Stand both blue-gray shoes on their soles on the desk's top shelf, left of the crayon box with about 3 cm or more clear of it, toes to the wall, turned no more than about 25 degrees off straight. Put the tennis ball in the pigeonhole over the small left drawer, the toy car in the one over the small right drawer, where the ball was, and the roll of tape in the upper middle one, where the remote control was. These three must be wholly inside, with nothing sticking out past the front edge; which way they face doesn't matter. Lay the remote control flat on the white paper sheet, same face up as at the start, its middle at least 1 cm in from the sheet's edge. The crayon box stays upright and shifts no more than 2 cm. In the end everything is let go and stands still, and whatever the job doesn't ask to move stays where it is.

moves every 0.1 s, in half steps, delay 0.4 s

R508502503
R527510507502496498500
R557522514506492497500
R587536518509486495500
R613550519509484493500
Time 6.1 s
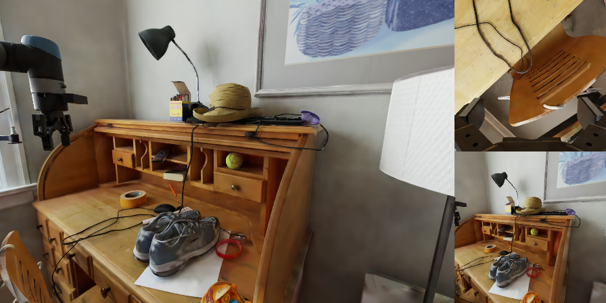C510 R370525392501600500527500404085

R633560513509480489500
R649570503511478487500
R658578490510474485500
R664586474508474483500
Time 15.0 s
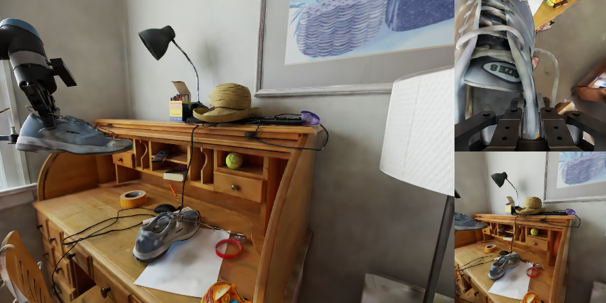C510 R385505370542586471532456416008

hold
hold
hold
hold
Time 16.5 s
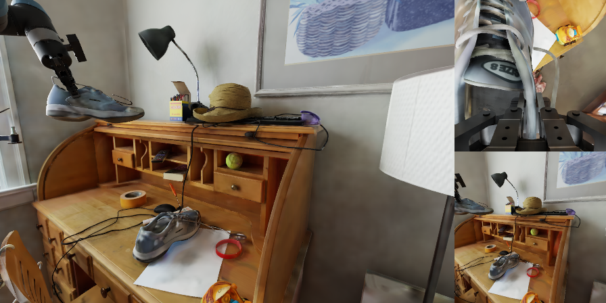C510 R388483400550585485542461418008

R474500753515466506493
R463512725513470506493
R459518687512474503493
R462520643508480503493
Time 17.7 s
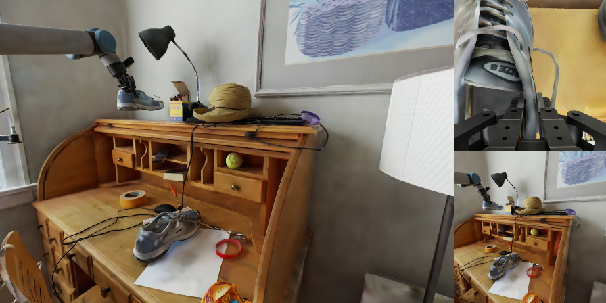C510 R384475495543587525576480439008

hold
hold
R507524511496500500493
R519562532490504501493
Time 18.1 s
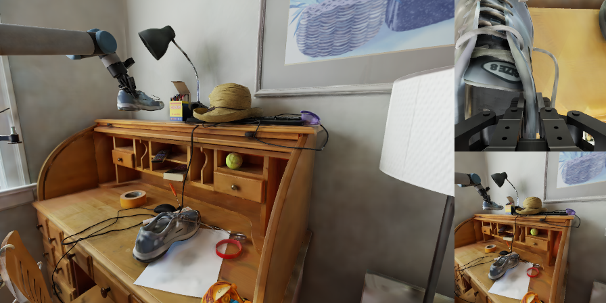C510 R384475495543587525576480439008

R522578541488504501493
R513550526492504501493
R503516506
hold
hold
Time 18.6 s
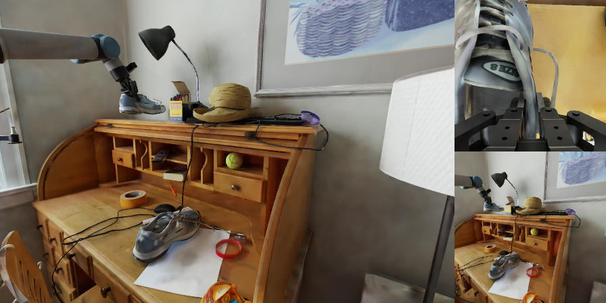C510 R386482498543588522576478439008

hold
R502500500500500500524
R502500500500500500524
R500500500500500500524
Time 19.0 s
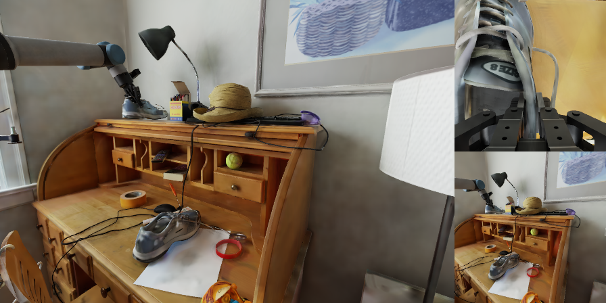C510 R387486500543588519575477438008

R500500500500500500512
hold
hold
hold
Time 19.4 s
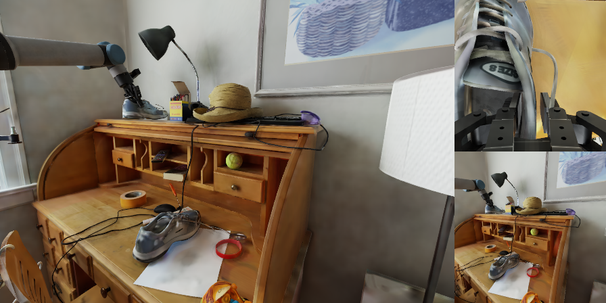C510 R387486500543588519575477438025

R486470496
R460414483
R448394476
R466432482
R489482495
hold
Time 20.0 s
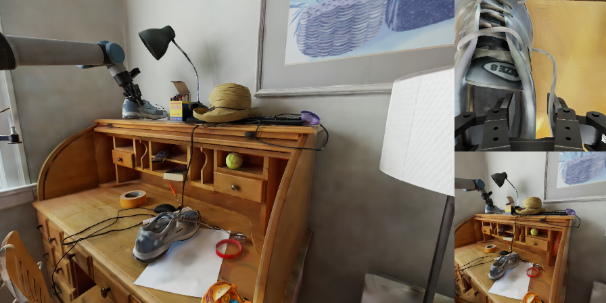C510 R385483500543588519575477438031

hold
hold
R508500487500498504500
R524500448497492512500
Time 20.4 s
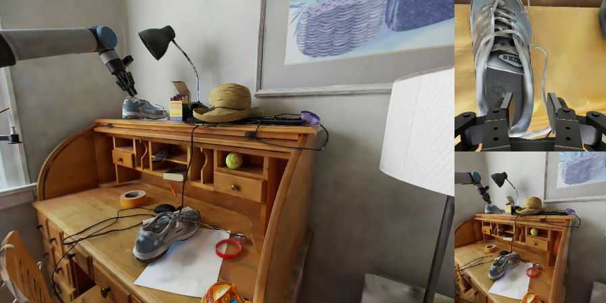C510 R380471497543588519575477438031

R542496396498482522500
R547494348501474530500
R536492325508470535500
R516496323515470532500
R496498341519472526500
R486502376520476518500
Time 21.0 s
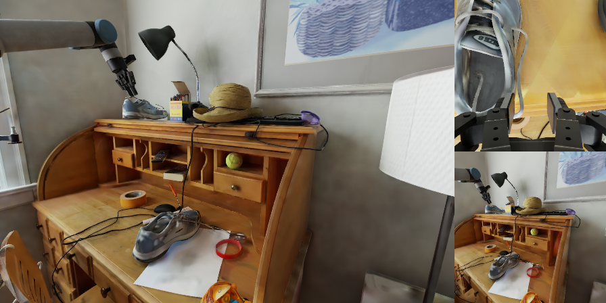C510 R385472486533592520581483444031

R485500422515484512500
R490498465508494505500
R495496489
R498498496
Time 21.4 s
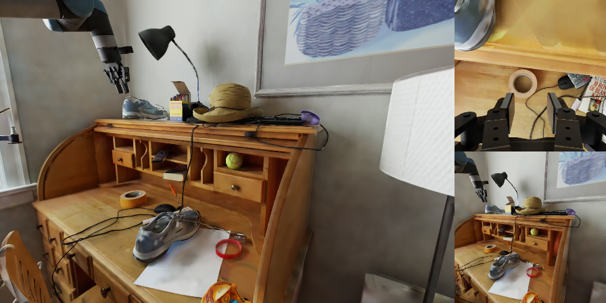C510 R388473456510594532592504460031

R498498496
R498498498
hold
hold
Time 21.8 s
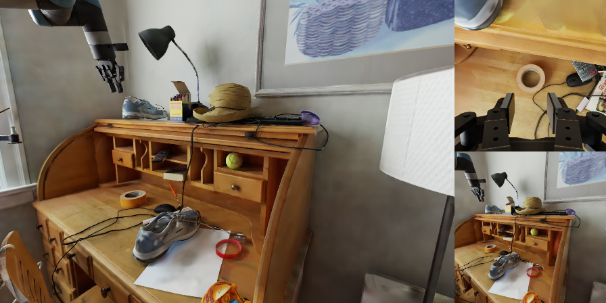C510 R387473449504593537593509464031

R515512496
R556552486498500502500
R613610464497500506500
R662668436497502510500
R690712399498504514500
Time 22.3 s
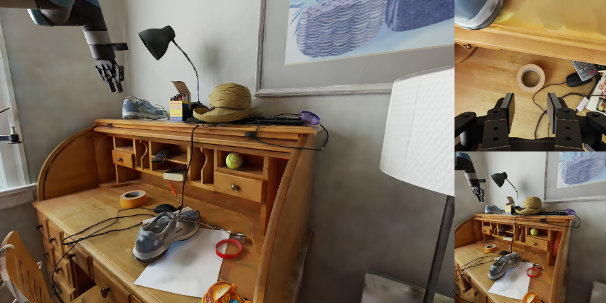C510 R387473449505593537593509465031

R627646424499502510500
R620660397501502510500
R618690362505504511500
R600668376503504510500
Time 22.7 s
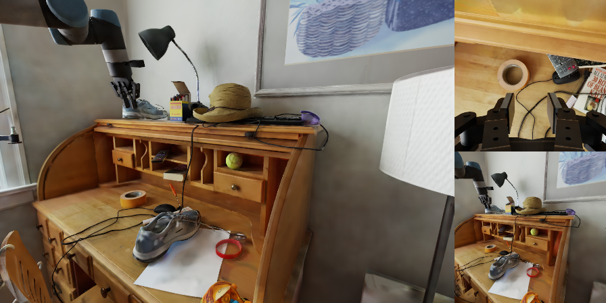C510 R408494441501593535592512464031

R573658369507504509500
R555670351511506509500
R547648368509506507500
R521624386509506505500
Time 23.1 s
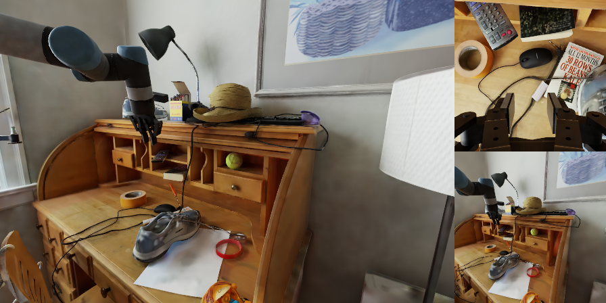C510 R432527419496593537590519462031

R506614392510504503500
R500630377513506506500
R494578427510504503500
R496536467
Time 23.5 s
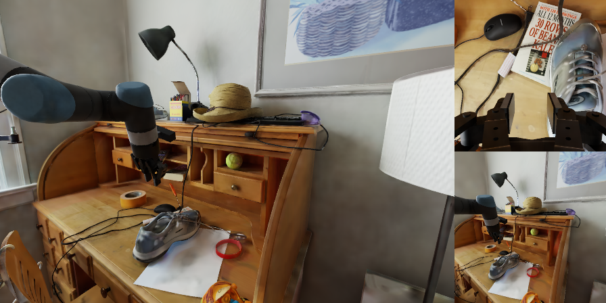C510 R441553396493591542588525460031

R499512492
R500504500
hold
hold
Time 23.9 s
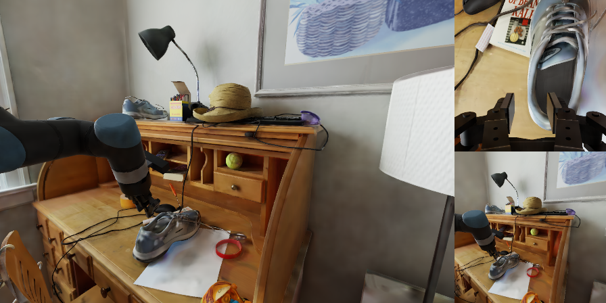C510 R441570379493587548587529460031

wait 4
R501512506
R502540522498502498500
R500574540
R494596554498504498500
R488592551
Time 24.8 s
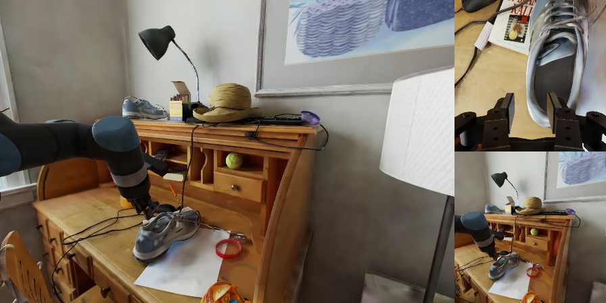C510 R441571379492587548586530460031

R488566537
R492530517
R497508506
hold
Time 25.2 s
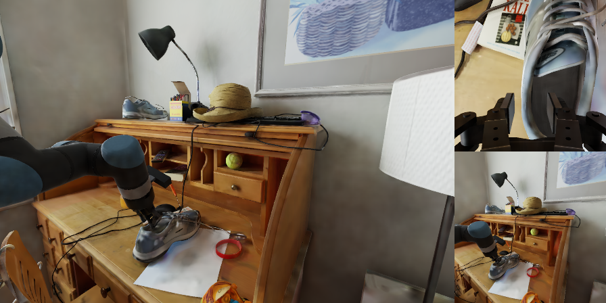C510 R441584386495588548586528458031

hold
hold
R500500500500500500469
R500500500500500500469
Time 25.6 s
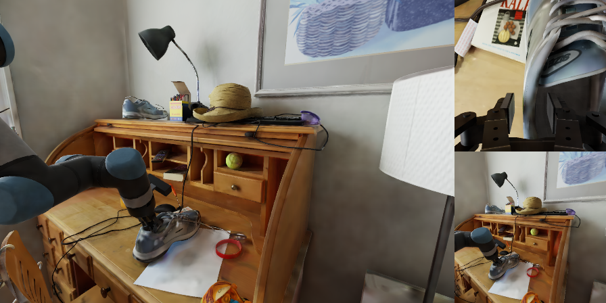C510 R440590389495588547586528457031

R500500500500500500470
R500500500500500500486
R500500500500500500492
R500500500500500500492
R500500500500500500493
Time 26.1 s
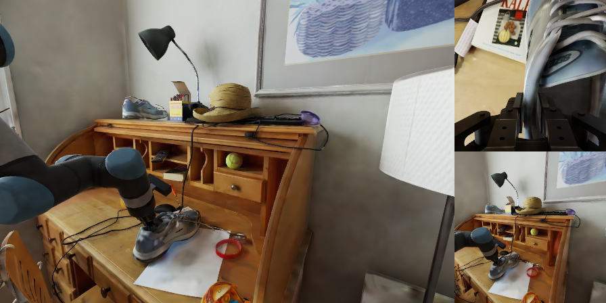C510 R439590389495588547586528457011

hold
R502490486
R506462450
R505426406
R500398375
R488390372
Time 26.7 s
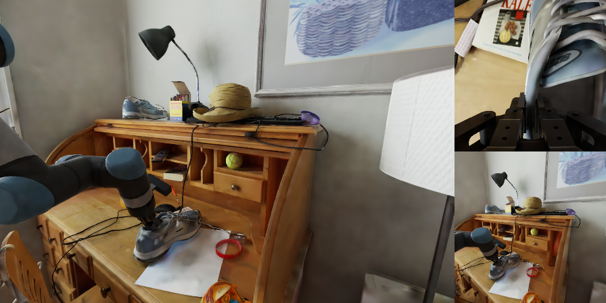C510 R439590389494588548586528458007

R480400389
R482430426
R492464463
R501488488
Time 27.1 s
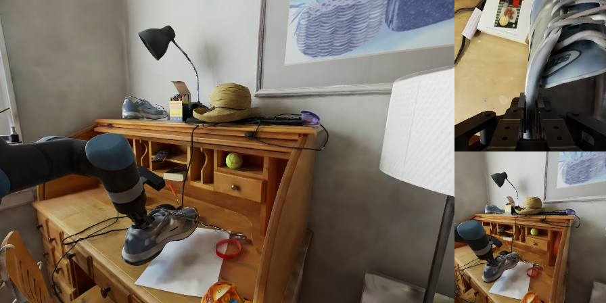C510 R439578373494588548586529458007

R504494496
R504494496
R504494496
R504494498
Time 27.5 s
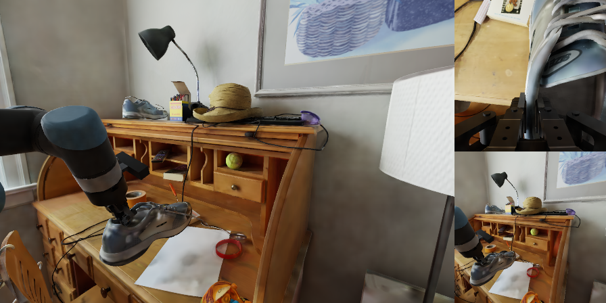C510 R436567361494588548586529458007

R502496498
hold
hold
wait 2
R486490515500496500493
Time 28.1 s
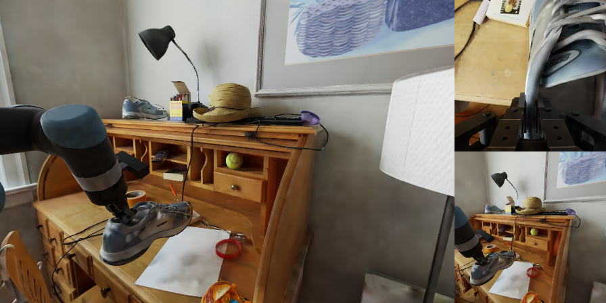C510 R436567360494588548586529458007

R446468552500484500493
R386442598500468500493
R325426627500454500493
R282422629498446500493
R262430610498444500493
R270444581500446500493
R305462551500456500493
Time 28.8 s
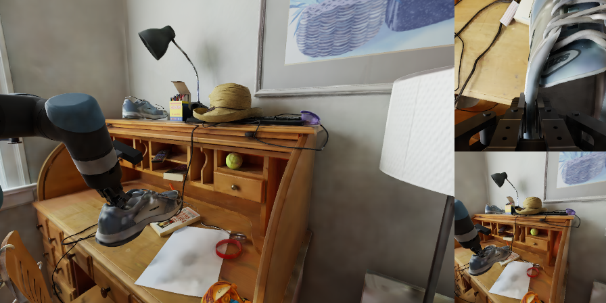C510 R423559371489588546591528469007

R370480526500470500493
R439494509500486502494
R482502500
R496504500
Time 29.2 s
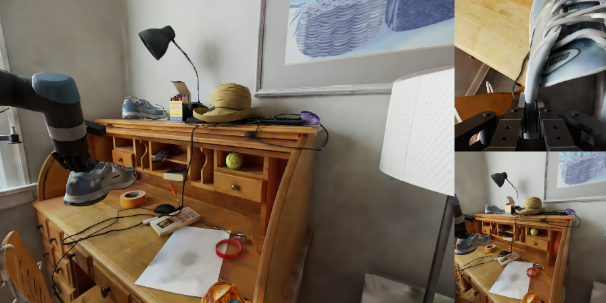C510 R383547390474588540596528501007

R498504500
R498504500
R498504500
hold
